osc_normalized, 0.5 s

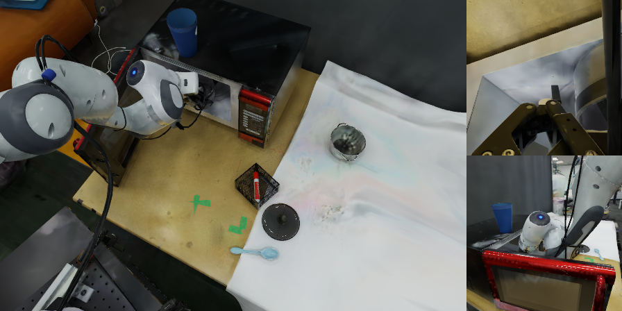R 751 262 96, 59 -11 -80, 19 98 1, 45. Camera 288 -253 966, 36 30 -89, 64 -77 0

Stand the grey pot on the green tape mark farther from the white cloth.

[-0.003, 0.004, 0.000, 0.000, 0.000, 0.000, 0.98]
